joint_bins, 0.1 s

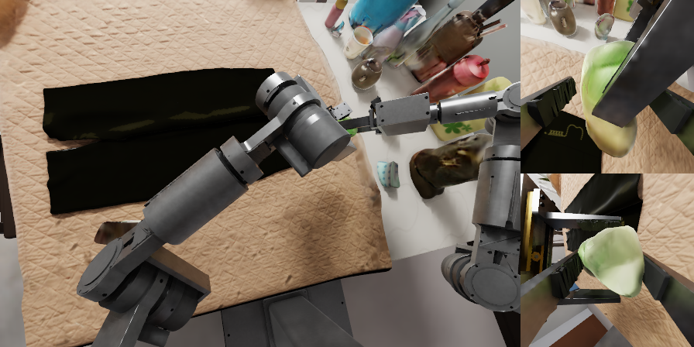R joints 136 -117 -42 -85 -8 102 -13, 521 -84 170, 17 71 -69, 6 -70 -71, 58. L joints 34 94 -40 -60 -53 68 9, 523 -75 162, 5 -70 -71, -95 -26 19, 76. Camera 356 238 646, 17 -22 -96, -18 -97 19

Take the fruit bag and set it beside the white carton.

128 128 128 128 128 128 128 135 128 128 128 128 129 128 128 170
